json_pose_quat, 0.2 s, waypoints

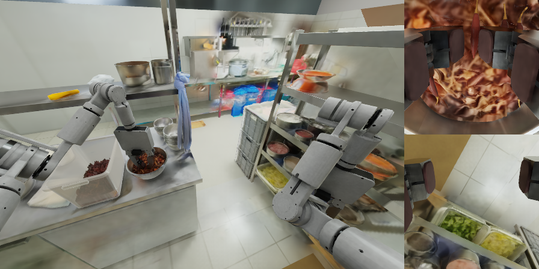R 360 -452 60, 1 -1 -100, 66 75 0, 101. L 604 333 61, 6 0 -100, 4 100 0, 28. Base. Camera 54 -1 683, 82 1 -58, 0 -100 -1
{"right": {"position": [0.360, -0.452, 0.060], "rotation": [0.005, 0.355, 0.935, -0.004], "gripper": 0.101}, "left": {"position": [0.604, 0.333, 0.061], "rotation": [0.029, 0.022, 0.999, -0.001], "gripper": 0.028}, "base": [0.000, 0.000, 0.000]}

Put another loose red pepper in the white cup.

{"right": {"rotation": [0.005, 0.356, 0.934, -0.004]}, "left": {"position": [0.604, 0.330, 0.060], "rotation": [0.031, 0.019, 0.999, 0.003]}}
